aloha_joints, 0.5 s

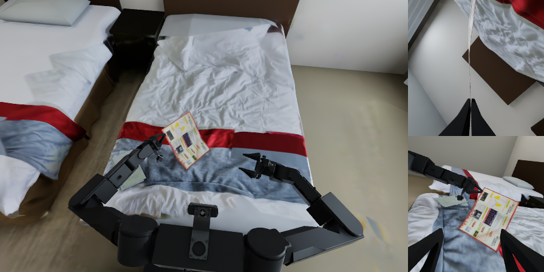R joints -53 64 63 -103 -54 39 -16, 394 -164 258, 24 97 1, 94 -24 23, 65. L joints 38 -55 -48 91 -78 5 6, 553 253 178, 82 -57 -8, 39 66 -64, 1. Camera -101 -2 1152, 57 3 -82, 9 -100 3
[0.655, -0.955, -0.834, 1.583, -1.354, 0.093, 0.105, 0.01, -0.930, 1.124, 1.093, -1.798, -0.947, 0.677, -0.272, 0.65]

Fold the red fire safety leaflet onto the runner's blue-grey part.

[0.900, -0.958, -0.847, 1.507, -1.408, 0.549, 0.460, 0.00, -0.939, 1.081, 1.172, -1.802, -1.315, 0.624, -0.058, 0.74]
